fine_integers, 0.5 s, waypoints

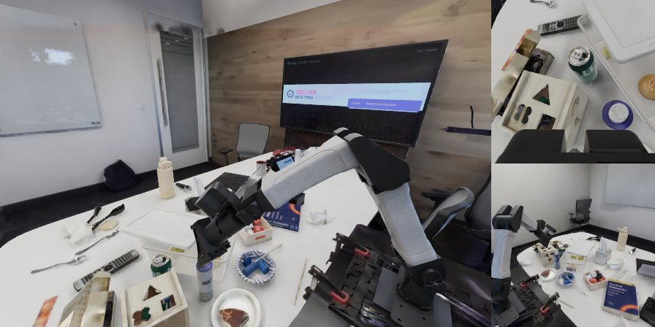R 434 302 214, 62 25 -74, 7 -96 -27, 0. Camera 87 534 648, 62 -71 -34, -75 -66 3
43357,30209,21423,-26967,371,-9563,0

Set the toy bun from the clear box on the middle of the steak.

44319,21734,20963,-27723,-1838,-9416,0
